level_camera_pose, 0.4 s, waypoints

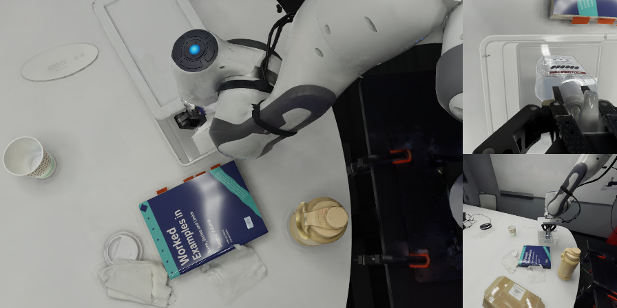R -47 993 291, 2 100 -2, -88 1 -48, 26. Camera 1130, 0 98 21, 100 0 0
R488748323502600498412501452026

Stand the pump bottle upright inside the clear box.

R487752323500600500412500452000
